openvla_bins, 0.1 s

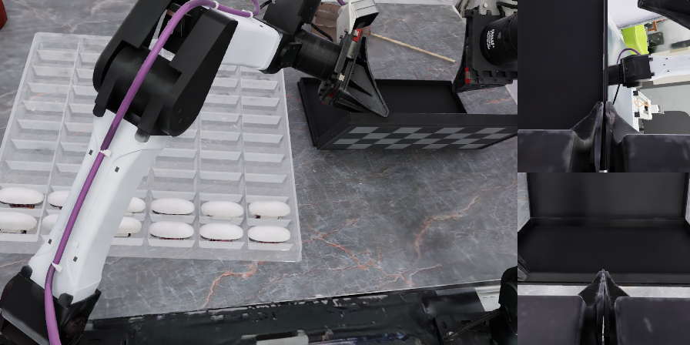R 288 -131 816, -22 -1 98, 98 -1 22, 0. L 178 -95 834, 92 38 9, 20 -25 -95, 4. Camera 713, 16 -62 -77

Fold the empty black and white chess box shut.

128 128 128 128 128 128 0 127 120 132 114 128 125 0
